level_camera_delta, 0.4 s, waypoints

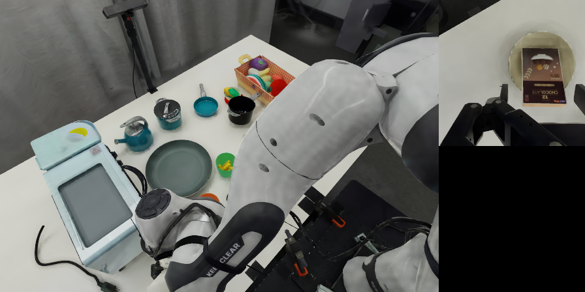R -92 737 64, 9 96 -27, -97 2 -23, 75. Camera 798, 0 82 57, 100 0 0

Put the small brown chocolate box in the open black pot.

R498512498501501502457
